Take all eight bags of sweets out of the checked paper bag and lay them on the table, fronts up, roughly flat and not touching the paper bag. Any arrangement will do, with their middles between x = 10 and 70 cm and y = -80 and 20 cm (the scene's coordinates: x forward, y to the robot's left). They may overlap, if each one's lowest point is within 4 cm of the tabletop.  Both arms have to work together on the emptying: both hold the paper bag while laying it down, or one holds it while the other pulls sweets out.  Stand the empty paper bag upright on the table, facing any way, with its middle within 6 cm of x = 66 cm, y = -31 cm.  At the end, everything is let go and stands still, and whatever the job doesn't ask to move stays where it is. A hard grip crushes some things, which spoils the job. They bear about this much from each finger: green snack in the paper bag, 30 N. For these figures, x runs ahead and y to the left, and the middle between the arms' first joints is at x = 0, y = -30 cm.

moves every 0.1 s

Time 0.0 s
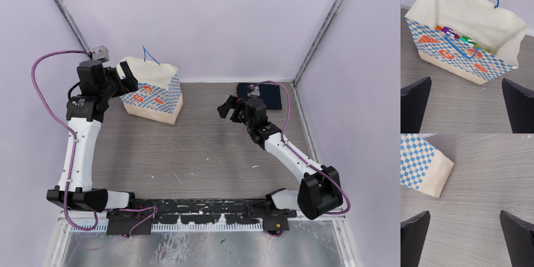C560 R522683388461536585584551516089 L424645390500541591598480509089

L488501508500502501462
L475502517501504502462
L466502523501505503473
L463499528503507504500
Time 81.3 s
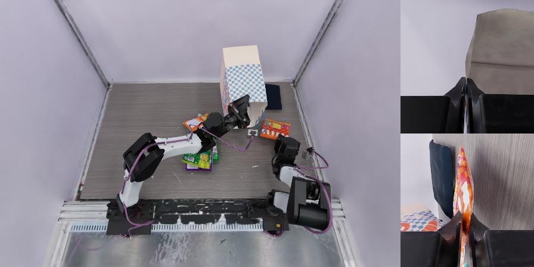C560 R593720374543543579499588452007 L546661383582480553511597520002

R510505519515502507494 L513522469519507499499
R509505521516500507494 L509525467519507500499
R507499520516500506494 L505518472517506500499
R504493514514498504494 L503511472518505499499
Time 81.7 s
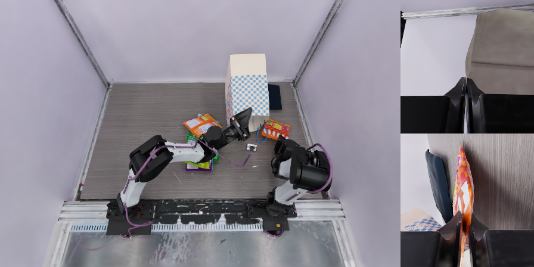C560 R597727378544541580491590458007 L548670374586476546511595530002

R500487508510498501494 L503506471519505499499
R498486505508497500494 L502506469520504499499
R498486506507497500494 L503509469519504499499
R498487505506497500494 L504512471517504500499
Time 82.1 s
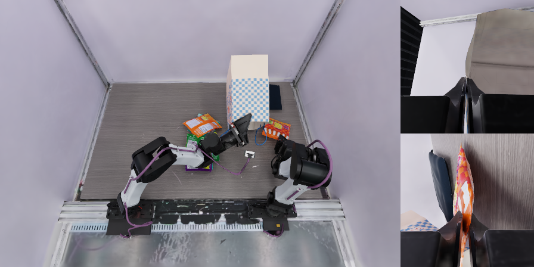C560 R597727378543540581491591460007 L548671367586470541512590541002

R498488505506497500494 L504512473516504500499
R498489504505497500494 L503509481513503500499
R499491503504498500494 L502509483512503500499
R499495502 L502510484511503501499
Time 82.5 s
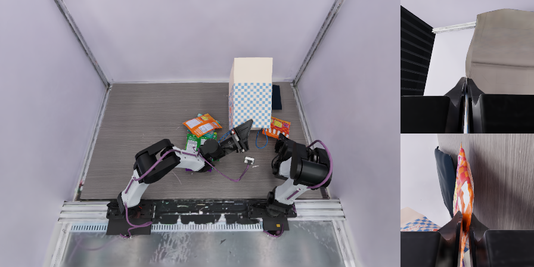C560 R597725379541537583491593464007 L548671362587466536513586549002

R499497501 L503513484510503501499
R500498500 L504515486508503502499
L505518488507503502499
L506523488505504504499
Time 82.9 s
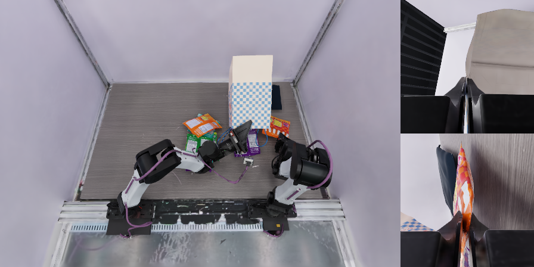C560 R597724379541536584491593465007 L547669359586461534516582555002

L507526488504504504499
L507528490503504505499
L508529493501503506499
L509531496500503507499
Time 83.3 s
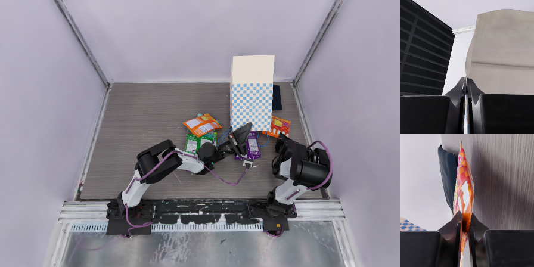C560 R597723379541535584491593465007 L546668356585458530518579559002

L509531498499502507499
L510530499498502507499
L510531499498502507499
L510532500498502507499
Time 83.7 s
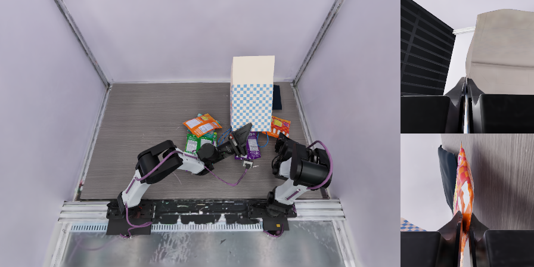C560 R597723379541535584491593465007 L546670356586458530518579559002

L509529500498502507499
L506519500498502505499
L503506499
L501499500
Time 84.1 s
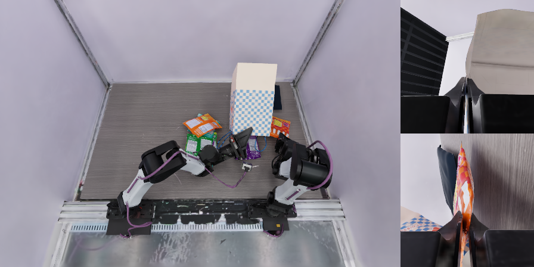C560 R597724379541536584491593465007 L548677356588463529515580558002

L501498501
L500498501
L500498501
L500497500
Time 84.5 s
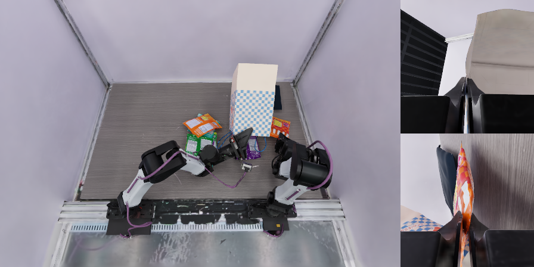C560 R597724379541536584491593464007 L549677356589464529514581557002

L499496500
L499496500
L499496501
L499496500
L499496500
L499496500
L499496500
L499496500
L500496500
L499496500
L499496500
R500500501500500500540 L501482499
R500500501500500500540 L502467498
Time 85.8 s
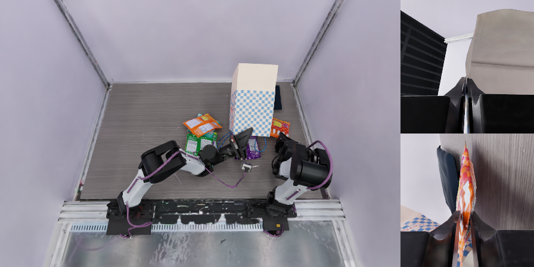C560 R597724379541536584491593465029 L549677356589465529513581557002

R500500501500500500540 L503455498
R500500500500500500522 L503445497
R500499501500500500517 L505443498
R500498501500500500508 L506450499499500499499
